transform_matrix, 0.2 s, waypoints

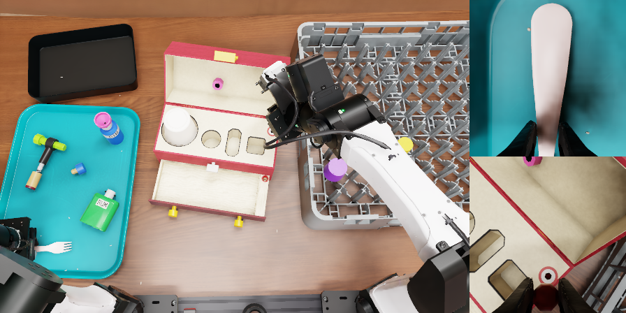R 374 -60 190, 45 32 -83, 59 -81 1, 15. L 137 472 24, 0 -1 -100, 99 10 0, 14. Camera 32 36 907, 33 -1 -94, -2 -100 1
right matrix: 0.671 0.590 0.449 0.374 0.497 -0.807 0.318 -0.060 0.551 0.010 -0.835 0.190; gripper: 0.015
left matrix: -0.101 0.995 -0.003 0.137 0.995 0.101 -0.014 0.472 -0.013 -0.004 -1.000 0.024; gripper: 0.014

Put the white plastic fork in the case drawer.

right matrix: 0.670 0.588 0.453 0.373 0.498 -0.809 0.314 -0.061 0.551 0.015 -0.835 0.184; gripper: 0.009
left matrix: -0.103 0.995 -0.005 0.137 0.995 0.103 -0.014 0.472 -0.013 -0.007 -1.000 0.024; gripper: 0.010
